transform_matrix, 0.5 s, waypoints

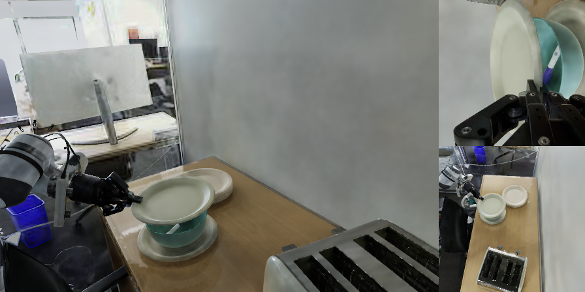R 489 204 125, 71 -63 -32, -24 21 -95, 7. Camera 263 -455 525, 58 73 -36, 77 -64 -6
matrix: -0.669 -0.235 0.705 0.489 -0.743 0.213 -0.634 0.204 -0.001 -0.948 -0.318 0.125; gripper: 0.007

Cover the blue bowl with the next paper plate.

matrix: -0.664 -0.280 0.693 0.489 -0.746 0.196 -0.636 0.200 0.043 -0.940 -0.339 0.107; gripper: 0.000
